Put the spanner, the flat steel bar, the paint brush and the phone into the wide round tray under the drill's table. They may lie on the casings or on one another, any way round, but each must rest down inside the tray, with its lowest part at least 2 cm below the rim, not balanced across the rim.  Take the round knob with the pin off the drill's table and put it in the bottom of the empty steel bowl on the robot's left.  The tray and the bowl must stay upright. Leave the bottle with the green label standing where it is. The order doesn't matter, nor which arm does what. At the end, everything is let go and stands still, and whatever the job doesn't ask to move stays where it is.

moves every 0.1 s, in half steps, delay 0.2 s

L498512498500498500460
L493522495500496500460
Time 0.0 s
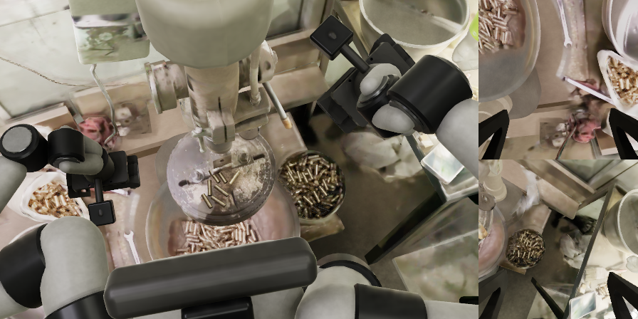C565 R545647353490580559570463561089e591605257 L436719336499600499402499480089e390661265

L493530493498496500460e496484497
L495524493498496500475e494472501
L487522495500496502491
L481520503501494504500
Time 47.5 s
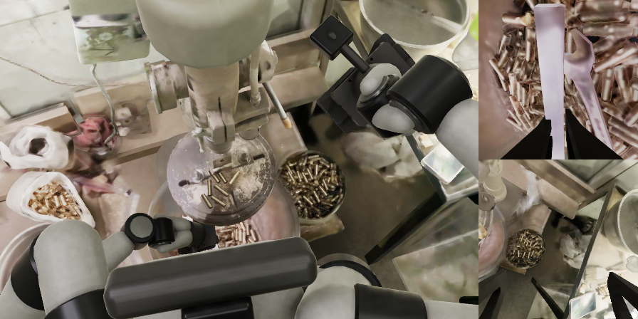C565 R545647353490580559570463561089e591605257 L488777325542590513412544484011e411693265

L510512500
L508510501
L506506499
L502504500
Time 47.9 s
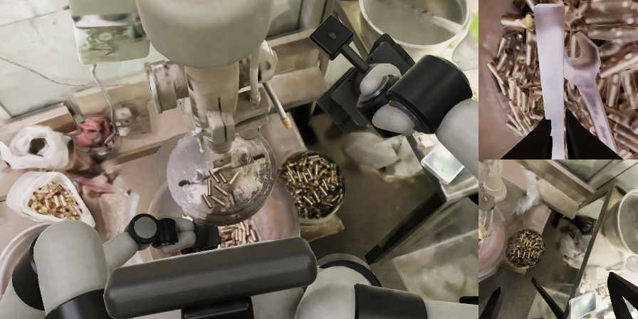C565 R545647353490580559570463561089e591605257 L489778325542590513411543484011e412694266

L500504498
L500504500
L500504500
L500504500
hold
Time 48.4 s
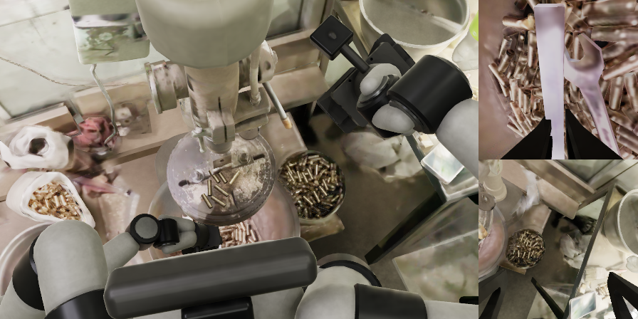C565 R545647353490580559570463561089e591605257 L489779325542590512411543484011e412694266

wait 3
L500504500
L502508500
L500508500
L500510500
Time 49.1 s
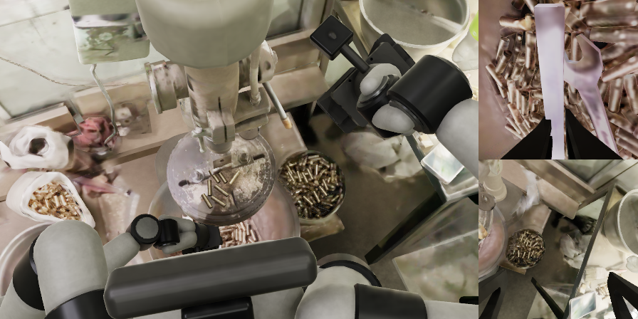C565 R545647353490580559570463561089e591605257 L489779325541590512411543483011e413694266

L500500500
L500500500
hold
hold
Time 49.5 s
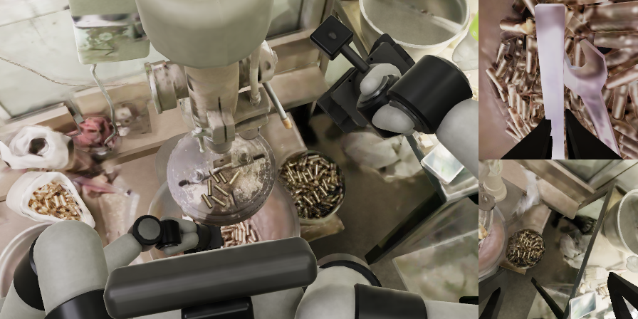C565 R545647353490580559570463561089e591605257 L490780325542590512411543484011e413695266

L498498502500500500520
L498496500500500500520
L496498501500500500516
hold
hold
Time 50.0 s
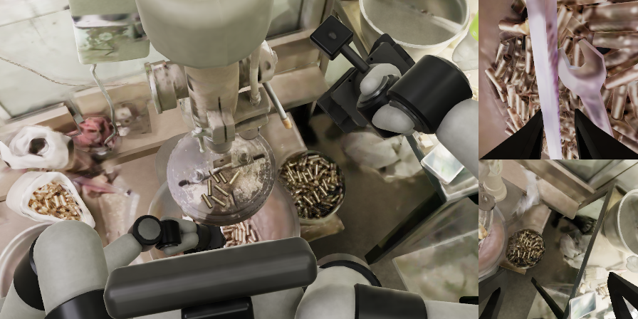C565 R545647353490580559570463561089e591605257 L490780325542590512411543484029e413695266

hold
L490480498
L478460496
L468468496
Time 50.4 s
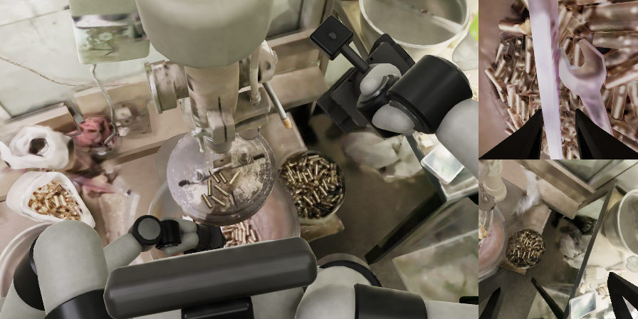C565 R545647353490580559570463561089e591605257 L490779324543590512412544484029e412694265

L461486501500500500500
L463490503
L469486502501498496500
L473484501
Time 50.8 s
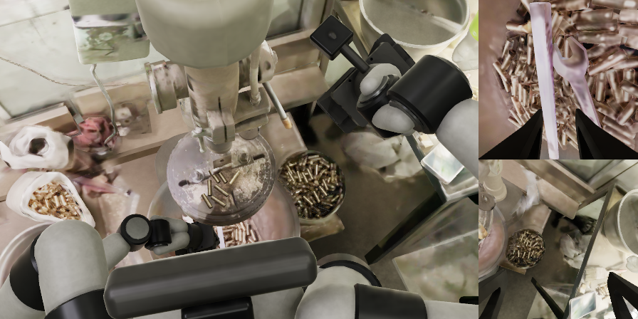C565 R545647353490580559570463561089e591605257 L484775323543589512412545483029e408690264

L469488502501500496500
L475490503
L446466504497498495500
L422438504494494491500
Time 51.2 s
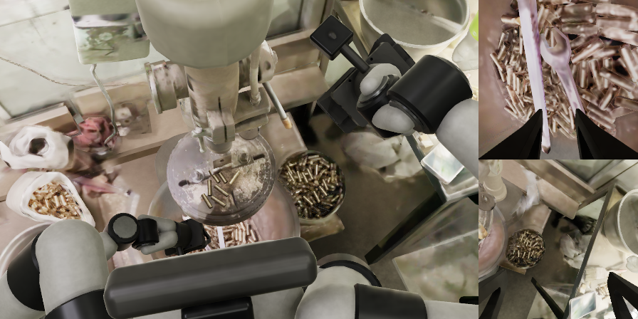C565 R545647353490580559570463561089e591605257 L479772324545588512413547482029e403684264

L399418516491488492496
L410412514485486491500
L434408514478482488500
L443408520476478487500
